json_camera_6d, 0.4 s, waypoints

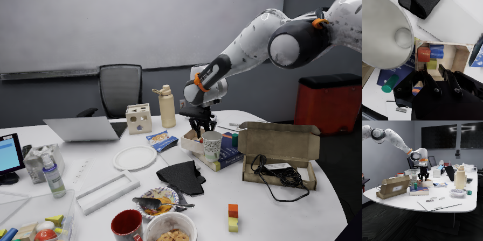R 106 80 1061, 8 90 43, -84 -17 52, 41. Camera 607, -8 -91 -41
{"arm": {"position": [0.106, 0.080, 1.061], "rotation": [-0.542, 0.400, -0.739, -0.837, -0.173, 0.520], "gripper": 0.041}}

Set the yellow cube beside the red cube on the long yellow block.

{"arm": {"position": [0.102, 0.083, 1.064], "rotation": [-0.540, 0.390, -0.746, -0.839, -0.180, 0.514], "gripper": 0.040}}
